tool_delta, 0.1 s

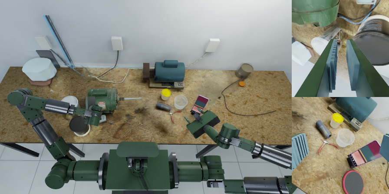R 294 862 412, -19 60 78, 79 -37 48, 86. L -362 956 477, -47 81 35, 9 44 -89, 12. Camera 1169, 2 85 52, 100 -2 0

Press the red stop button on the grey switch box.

R509447529510497494500 L522509515498491512488
